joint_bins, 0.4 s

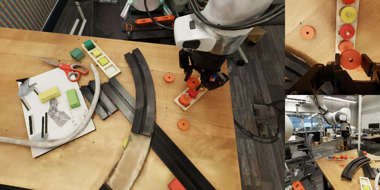R joints 59 23 -51 -121 25 133 44, 561 102 123, -1 1 -100, 77 63 0, 36. Camera 805 -63 535, -45 3 -89, 5 100 0

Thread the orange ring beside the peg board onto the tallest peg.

123 134 134 128 134 133 124 1
